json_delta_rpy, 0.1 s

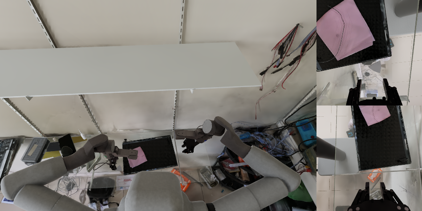R 343 -181 134, 1 43 -90, 100 -3 0, 25. L 313 220 58, 1 0 -100, -100 9 -1, 51. Camera -56 -5 1047, 62 -4 -78, -6 -100 0

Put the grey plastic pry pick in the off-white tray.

{"right": {"grip": 0.37}, "left": {"position": {"x": -2.0, "y": -2.6, "z": -8.5}, "rotation": {"roll": 0.1, "pitch": 0.2, "yaw": -0.1}, "grip": 0.73}}
